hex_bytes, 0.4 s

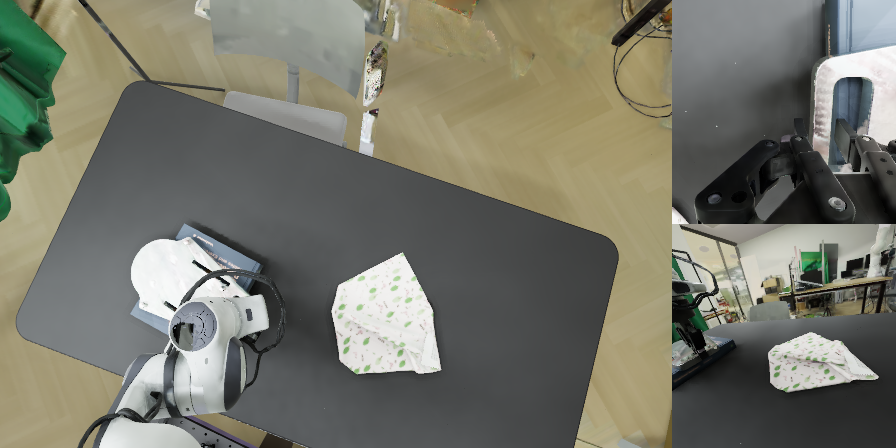R -212 1004 -27, -1 100 0, -84 -1 54, 31. Camera 1066, 0 98 18, 100 0 0

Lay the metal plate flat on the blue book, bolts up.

77185C49D86A8AF7F6140
